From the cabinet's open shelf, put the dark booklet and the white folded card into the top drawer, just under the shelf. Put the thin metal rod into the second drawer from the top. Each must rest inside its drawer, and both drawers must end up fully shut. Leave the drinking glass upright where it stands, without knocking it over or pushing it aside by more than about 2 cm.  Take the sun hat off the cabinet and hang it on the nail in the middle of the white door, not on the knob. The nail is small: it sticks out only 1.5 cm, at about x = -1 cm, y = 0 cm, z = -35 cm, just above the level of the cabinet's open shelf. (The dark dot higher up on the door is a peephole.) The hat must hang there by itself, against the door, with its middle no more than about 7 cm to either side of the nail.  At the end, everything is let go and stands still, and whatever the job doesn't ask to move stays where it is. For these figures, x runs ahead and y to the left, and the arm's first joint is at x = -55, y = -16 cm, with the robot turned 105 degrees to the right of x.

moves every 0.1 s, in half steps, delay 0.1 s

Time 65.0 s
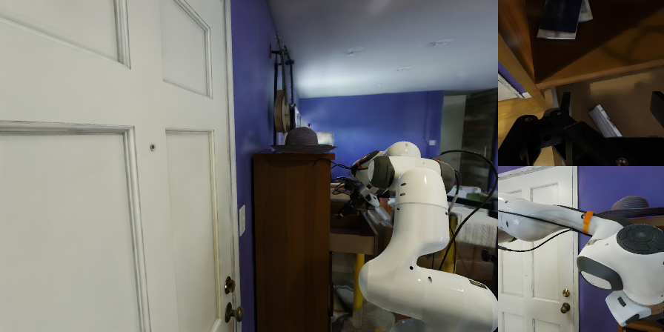C508 R614613556440574529545501589078e618535427

R496492472500510500500
R494492475502508502500
R494490479502508502500
R494490481502508502500
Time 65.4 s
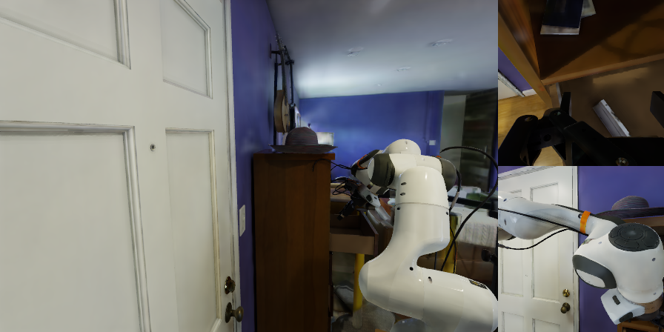C508 R614614555441575530546501589078e617532425

R494492479
R492498479
R492506481
R493512487
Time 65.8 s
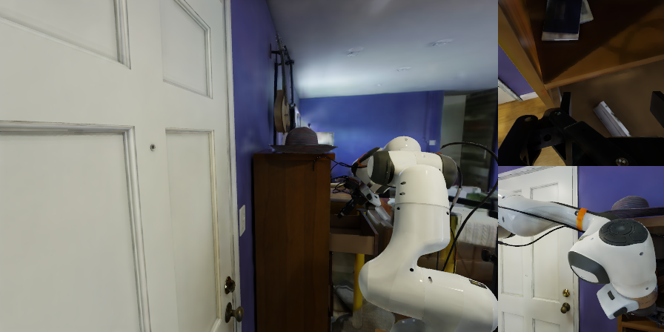C508 R614611553442574533549500587078e616530422

R496512496
R500508502
R502504504
R501500506
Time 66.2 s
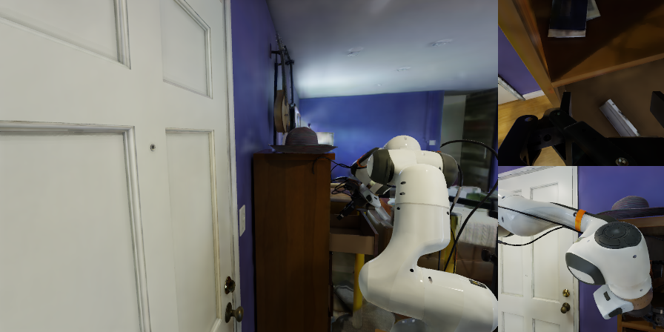C508 R613613552442575532549501587078e615529422

R501500506
R501500506
R501500506
R501500506
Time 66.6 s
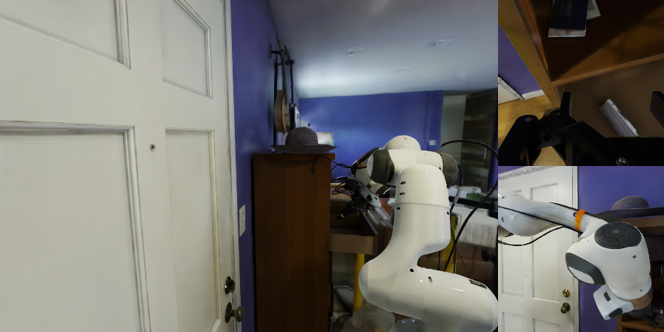C508 R613613552442575532549501587078e615529422

R501500506
R501500506
R501500506
R501500506
R499500506
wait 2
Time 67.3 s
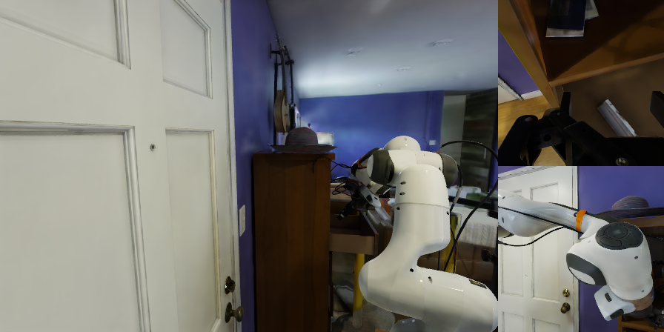C508 R614613553442574533549500587078e615530422

hold
hold
R496498498
R496498498
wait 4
R490498519503486508500
R480498544506472519500
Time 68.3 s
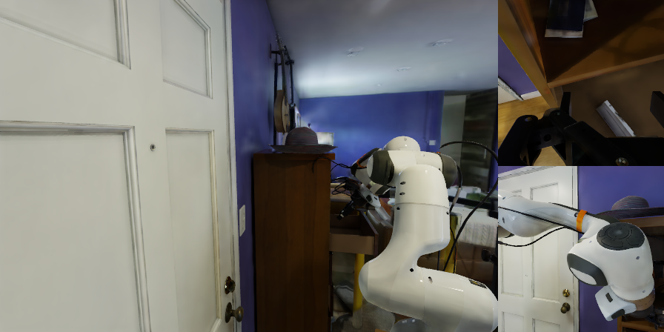C508 R613612553441574532548501588078e616532424

R472498568510462527491
R469504584513460531491
R455510586513460535492
R437510585513460537500
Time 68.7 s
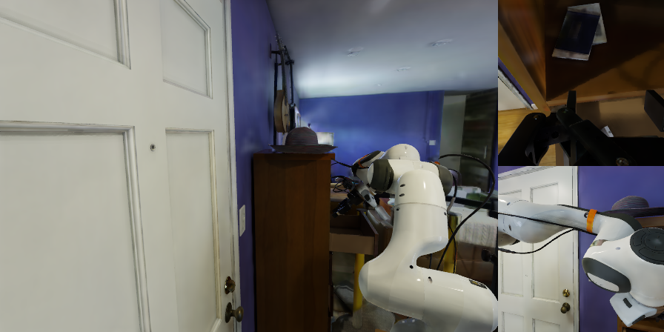C508 R606611560426564521529502596069e620543433

R413508575513464537500
R398506568513468535500
R399506556510476529500
R404508546508482523500
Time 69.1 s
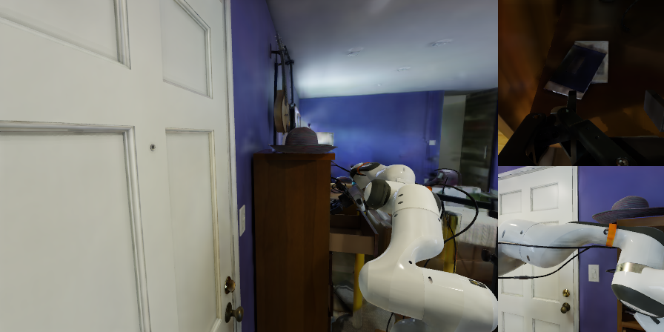C508 R591613567413549509511502599068e623562445

R410508539507490517500
R415506531505494512500
R420504525503496508500
R422504521503496506500
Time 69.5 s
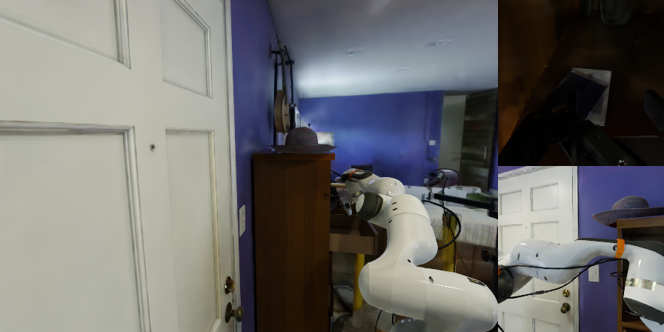C508 R577615570409542504504500600068e618573450

R430506522
R436508523
R442510523502502502500
R444510523e471524512
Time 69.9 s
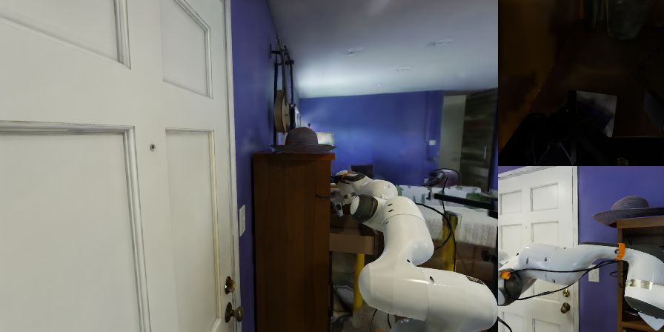C508 R566615571409540501500499600068e614575452

R450512522
R456516522500504500500
R468520521e479524510
R478520520
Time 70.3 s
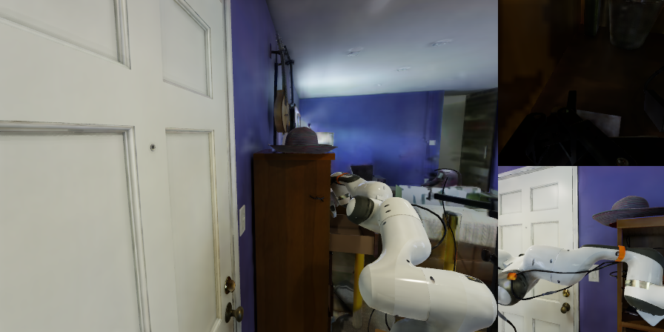C508 R559617571408539499499499600068e611577453

R484522521500506498500
R486522521500506498500
R490516519500506498500
R494512520500506498500
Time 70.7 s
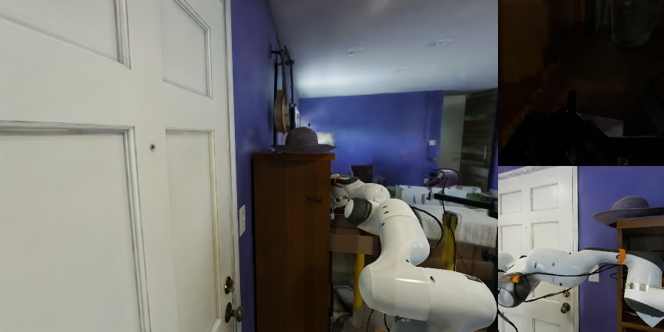C508 R557619572408539499499499600068e610578454

R496508520500506496500
R496508518500506496500
R496508518500506496500
R499508516500506496500
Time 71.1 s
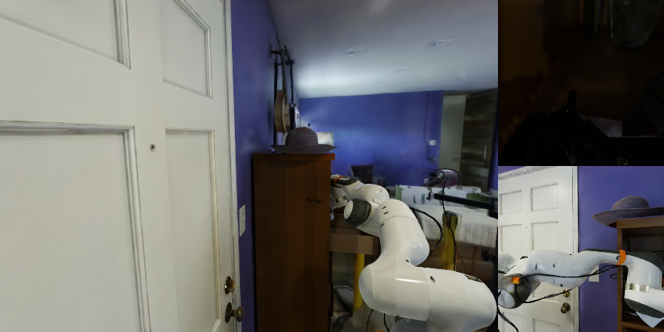C508 R557619572408539500499499600068e610579454

R499508514500506496500
R499506510
R502506504
R502504500
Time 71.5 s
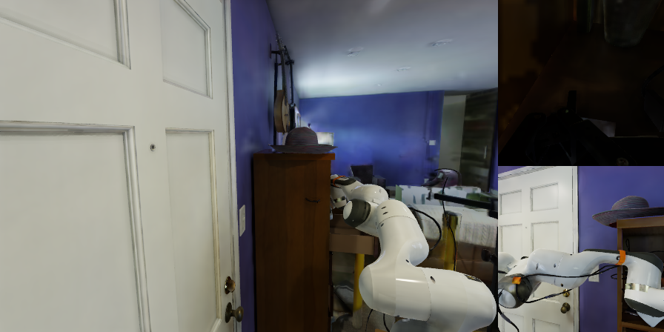C508 R556620574408540502501498600068e609579454

R502504498
R502504498
R502504498
R510504497
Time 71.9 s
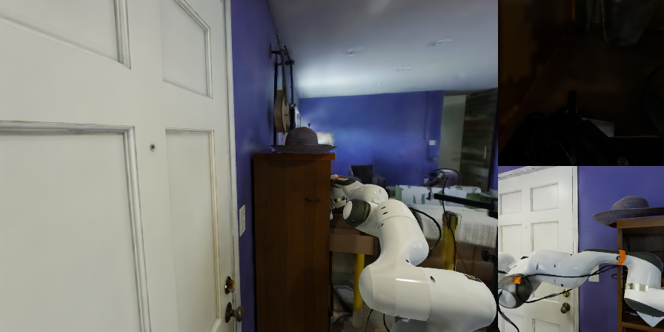C508 R556620574408540502502499600068e609579454

R516506495
R527506490
R535506487500498498500
R546506484500496498505e521492494
R552506478498496498505
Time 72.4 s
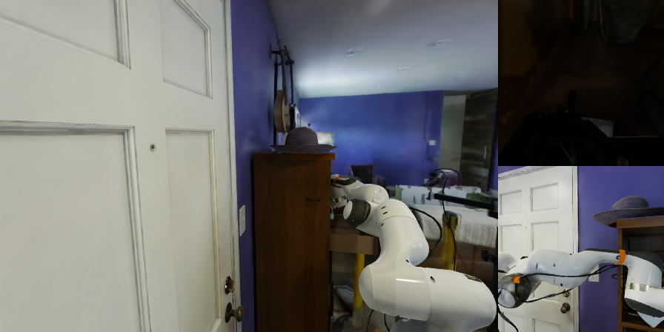C508 R559620575409540503503498600069e610579454

R555508473498494496506
R555508469498492496500
R555508465500490496500
R553508462500490496500
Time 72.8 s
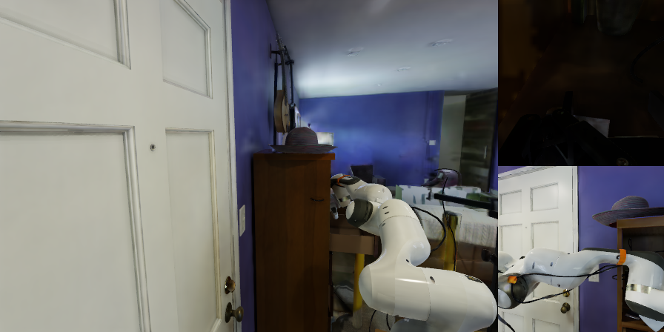C508 R565620574409541504504499600075e612579453

R553510462500490496500
R553510462500488496500
R547510462502488496505
R541510465502488496505
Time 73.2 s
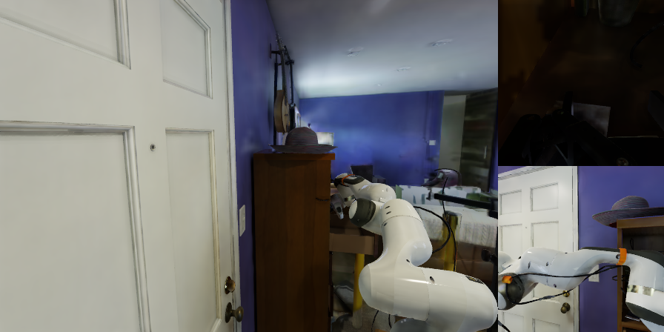C508 R571620573409542504504500600076e615578453

R537510467502488496505
R533510467502488496500
R527510470502488496500
R522510472502490496500
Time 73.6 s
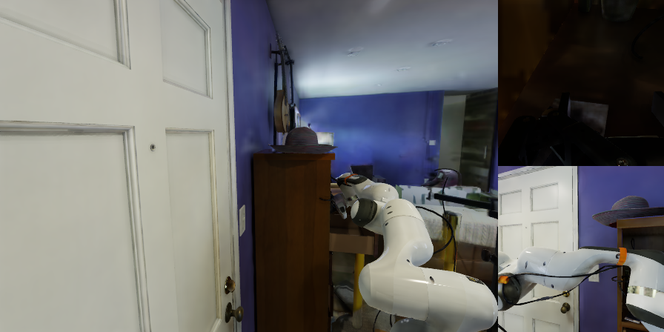C508 R574620572410543503503500600081e616578452

R518510473504490498500
R516510475504490498500
R514510475504490498500
R514510475502490498500
R514510475502490498500
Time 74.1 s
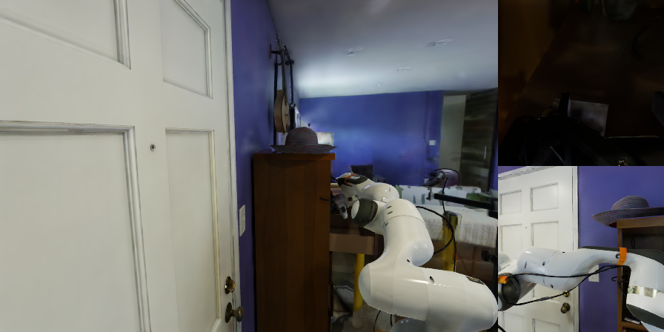C508 R575620571410543503503500600081e616578452

R514510475502490498500
R512510477502492498500
R510512479502492498500
R508512481502492498500
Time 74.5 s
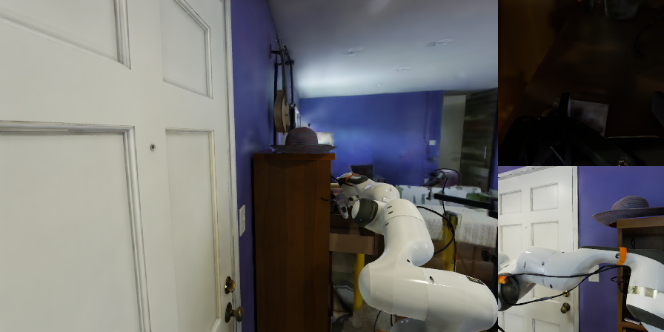C508 R576620571410543502502499600081e617578452

R508512481500492498500
R506512482500494498500
R506512482500494498500
R505512484500494498500
R505512484500494498500
R501500488
R497490492502496500500
R488484495502496502500e498494500
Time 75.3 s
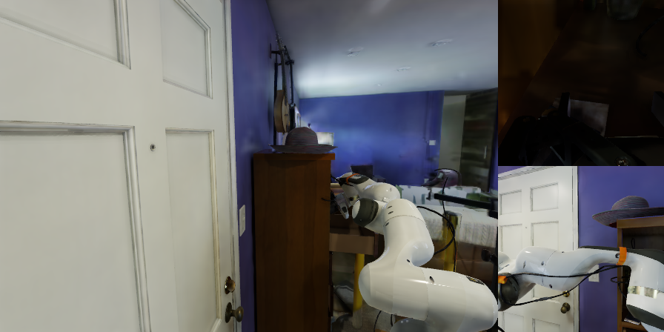C508 R576619570410543502501499600081e617578452

R478478498504496504500
R466480501506494504500
R451482504508494505500
R451488504506494504500
R455494506506496504500
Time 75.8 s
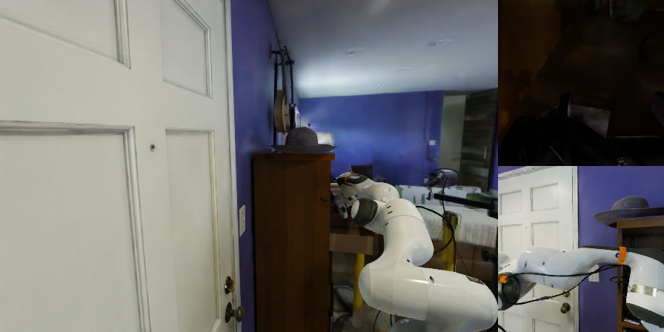C508 R573619570410543500499497600081e616578452

R469502509504498504500
R479508510504500504500
R485506511503502506500e498510502
R489504511504502504500
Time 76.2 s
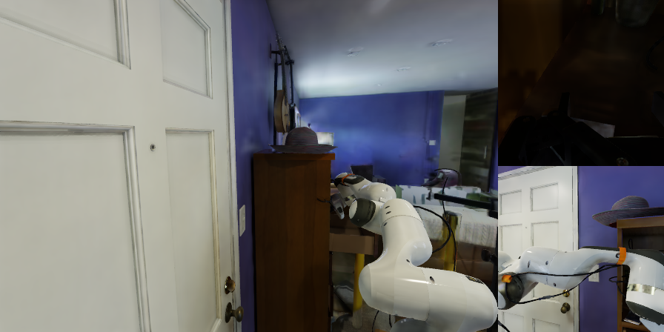C508 R570620569410543499497497600081e615578453

R495504510504502504500
R501504506504502504500
R506504502504502504500
R512504499504502504500
R521504494504502504500
R525504490504502504500
R529506486
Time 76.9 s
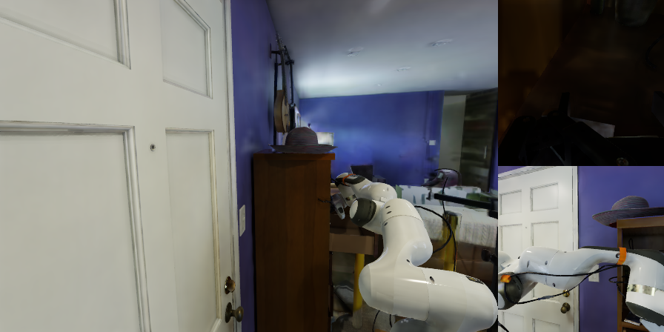C508 R572620569409543499497496600081e616577452

R529506484
R525508484
R523508484
R519508484
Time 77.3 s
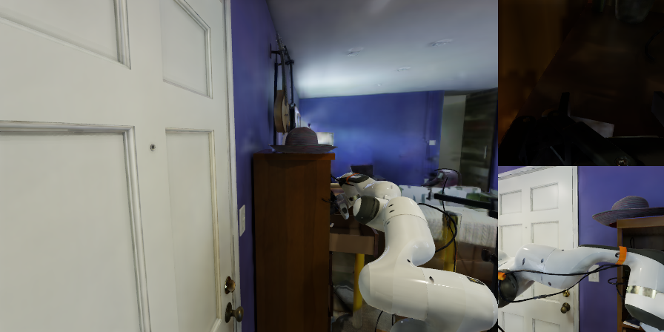C508 R576620568409542500498496600081e618575451

R517508483
R511508485
R505508488
R501508490
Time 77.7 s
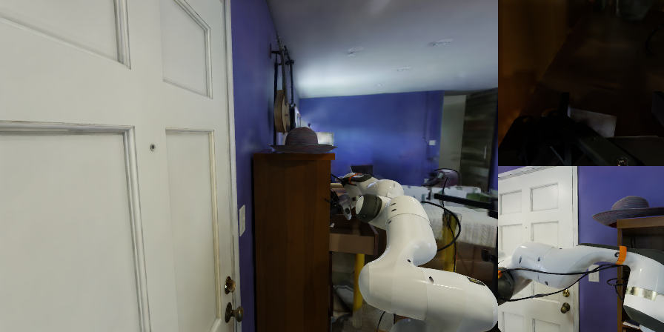C508 R579620567409541500499496600081e619574450

R499508492
R497508492
R497508492
R497508494
R497508494
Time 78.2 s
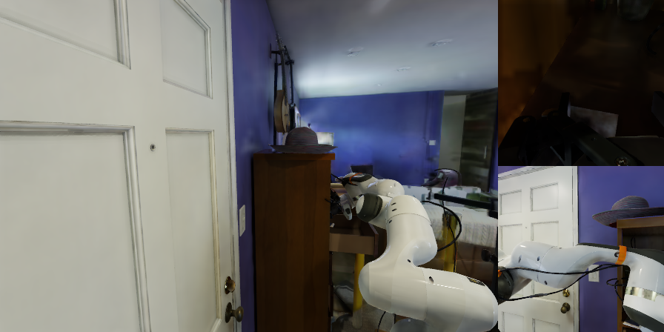C508 R579620566409541500498496600081e620573450

R497508494
R498492496
R498476498
R521466494498506496500
R541458487497514490500
R568456480494526481500
R583458471490534477500
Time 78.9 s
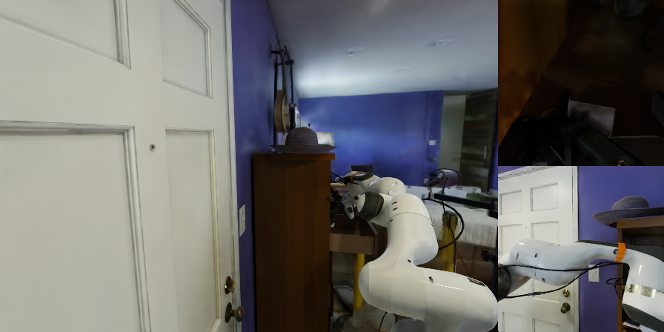C508 R585618567411545505503496600081e621567447

R588462457486538473500
R585468447484540473500
R576476434484542473500
R566482427484542473500
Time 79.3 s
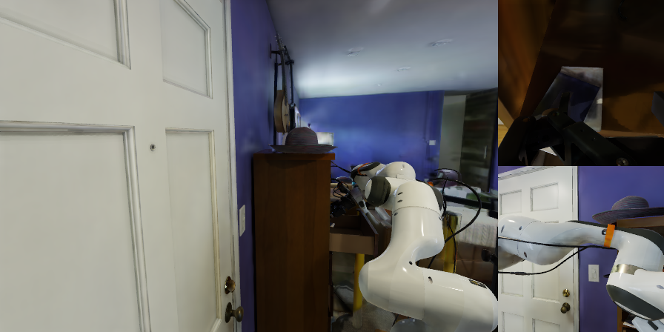C508 R602614564421558519521497598081e622551438

R549486414484542473500
R538488405482542472500
R512490403484536479496
R494492403487530483500
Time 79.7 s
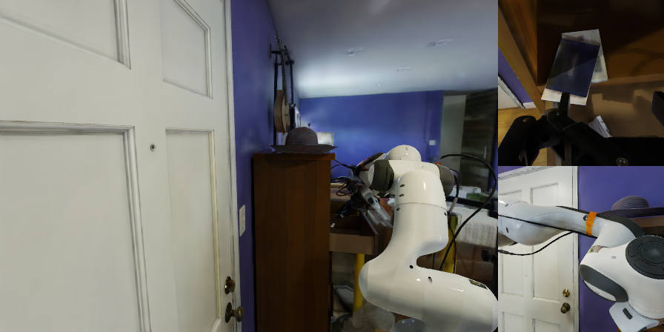C508 R614613555434569529539499592080e619536427

R479494420491522489500
R473496438493516493500
R471496459494512498500
R472496478496508500500
